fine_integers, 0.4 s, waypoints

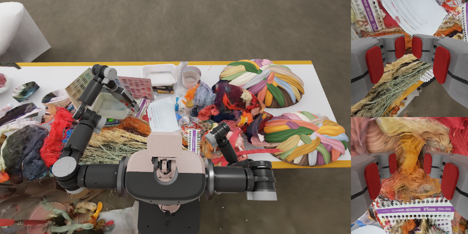R 326 -328 97, 11 -9 -99, -98 13 -13, 56. L 497 229 253, -4 -33 -94, -53 -79 30, 18. Camera -170 -33 1473, 46 0 -89, 2 -100 1
32605,-32778,9707,-20409,23449,-2282,5608,49654,22892,25324,26936,-7890,805,1787

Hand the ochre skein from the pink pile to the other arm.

32386,-32970,9428,-20366,23424,-2278,5596,49724,22693,25311,26907,-7827,834,1753
